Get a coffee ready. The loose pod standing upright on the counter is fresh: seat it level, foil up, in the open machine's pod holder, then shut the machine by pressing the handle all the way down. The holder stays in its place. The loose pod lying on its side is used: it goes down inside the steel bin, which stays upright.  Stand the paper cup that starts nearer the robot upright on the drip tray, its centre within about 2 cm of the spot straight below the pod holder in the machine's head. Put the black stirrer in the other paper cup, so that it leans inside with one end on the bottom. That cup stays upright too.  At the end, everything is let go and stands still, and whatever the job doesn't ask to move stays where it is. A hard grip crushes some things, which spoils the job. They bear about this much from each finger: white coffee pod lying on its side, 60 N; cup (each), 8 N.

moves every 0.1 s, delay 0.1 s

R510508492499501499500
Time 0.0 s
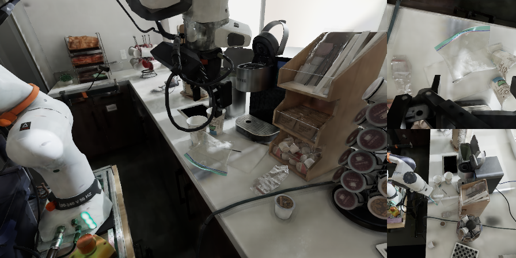C529 R506551366498596526443477579088e389470337

R519516485498501497500
R535531471497502495500
R546542460496502494500
R555551451495502494500
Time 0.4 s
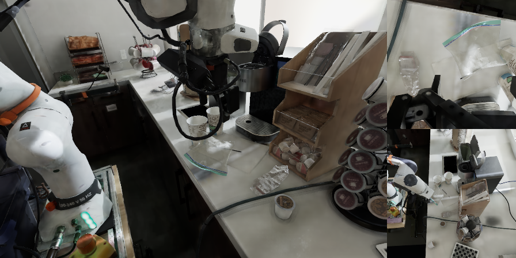C529 R512555363503597526445480581088e393469338

R559554447494502494500
R563554448494502493500
R566551449494502493500
R567549451494501493500
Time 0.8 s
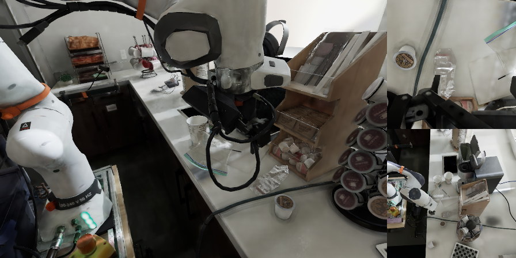C529 R528571348512597521447489584088e408468343

R567547452493501493500
R558540459494501494500
R549533466494501495500
R533520477496500497500
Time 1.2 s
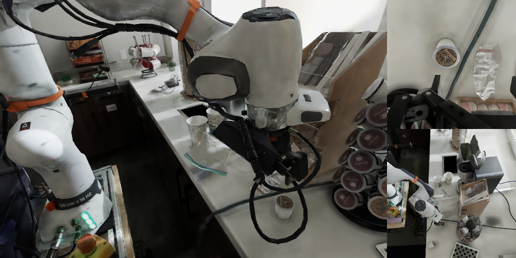C529 R544584336520597516449497586088e427471351

R521508486
R513500493
R508495496
R506495497
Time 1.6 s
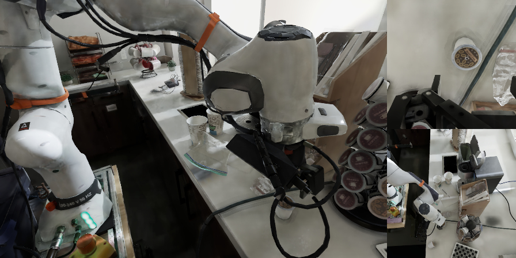C529 R550589332521597512450500586088e435474354

R504496497
R503497497
R501499499
hold
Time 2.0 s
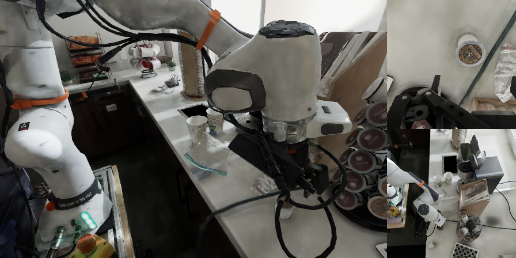C529 R551588331523597512449501586088e435474354

R500501502
R499501502
R499501502
hold
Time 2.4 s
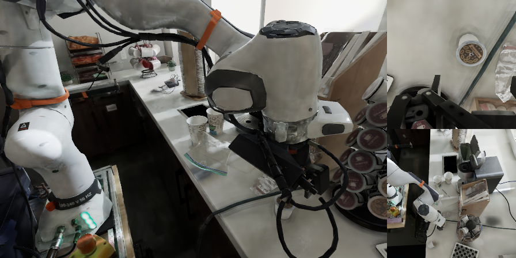C529 R551588331523597513449501586088e435474354

hold
hold
hold
hold
R500514500500500500487
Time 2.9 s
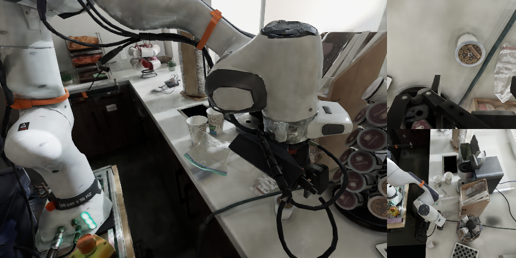C529 R551588331522597513449500586088e436474354

R499528500500500500488
R499538499500500500485
R499543497499500500494
R500541496498500499495
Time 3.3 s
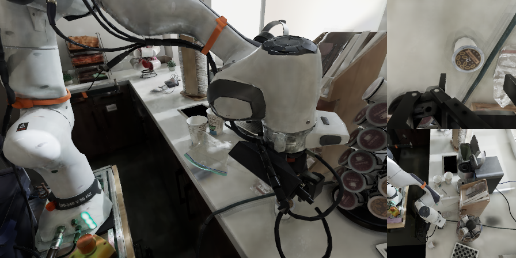C529 R551594332521597515448497586072e439476356

R500537496497500499500
R500524496497500498500
R501513496497500498500
R501504496498500497500
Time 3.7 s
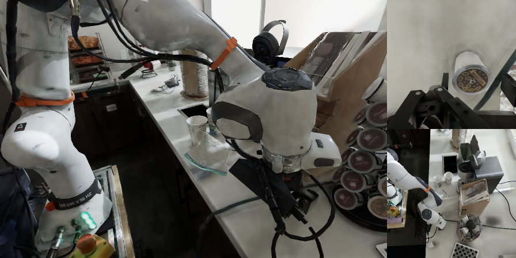C529 R550605332519597515448497586069e445479358

R501499496498500497500
R501497495498501497500
R501498496498501497500
R499498498
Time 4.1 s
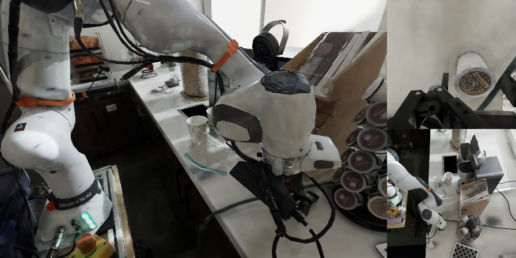C529 R551606331521597514448498586069e446480358

R497499500
R497499501
R497498502
R498497502
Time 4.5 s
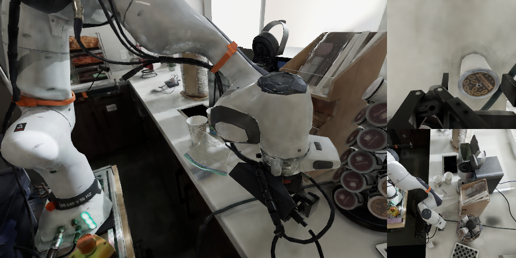C529 R551606331522597513449500586069e446479358

R498497502
R499498501
hold
hold
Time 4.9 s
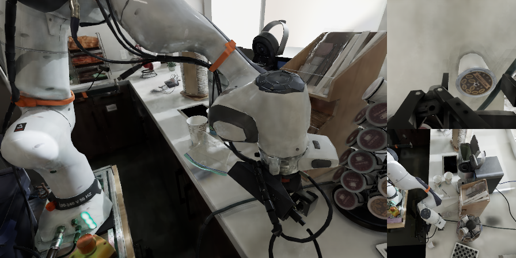C529 R550605331522597513449500586069e445479357

hold
hold
R501501500500500501460
R501501500500500501460
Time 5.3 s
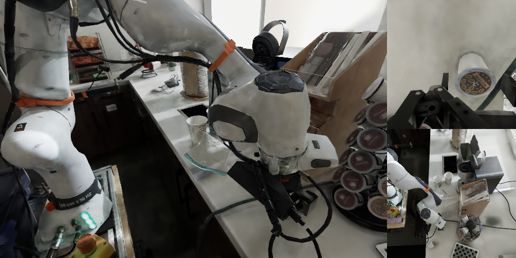C529 R550605331522597513449500586067e445479357

R501501500500500501463
R501501500500500501474
R501501500500500501481
R501501500500500501481
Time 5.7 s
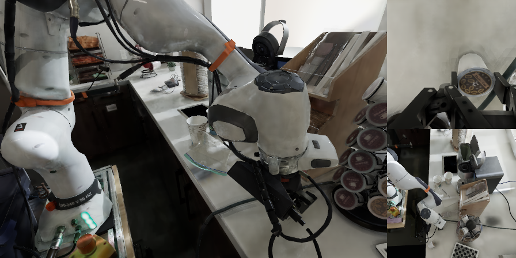C529 R550605331522597513449500586049e445479357

R501501500500500501481
hold
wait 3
R501487499
R500473499
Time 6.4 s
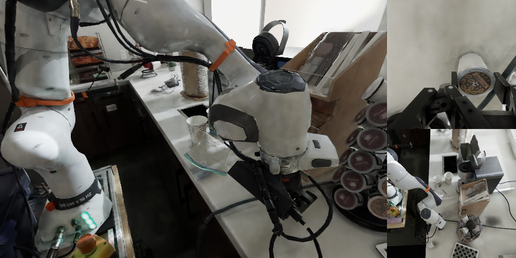C529 R551605331522597514448499586049e444479357

R497455507
R493441517
R487428536
R482420550
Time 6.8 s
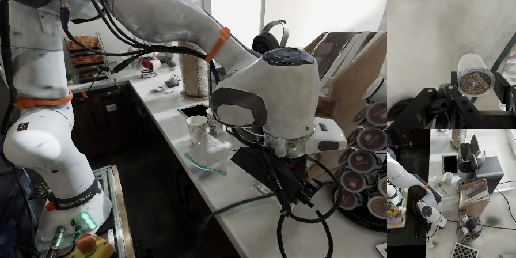C529 R552595333521597511448501585049e440476356

R478419562503501499490
R475421567503501499490
R475426570503501499490
R477430571
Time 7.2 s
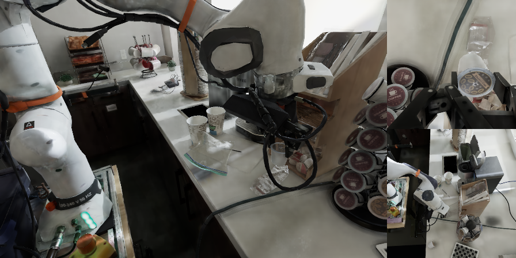C529 R549572350521597512448501586049e425470352

R481433572
R485434572
R491436573
R496437573
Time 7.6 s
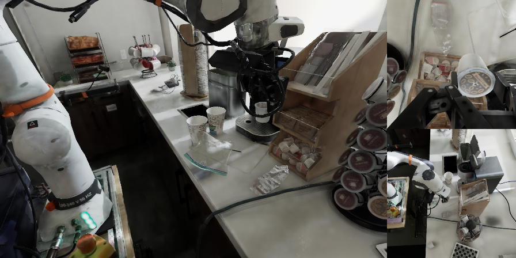C529 R545552373521597514448499586049e415468349

R502441575
R507443575
R514449577
R521454579
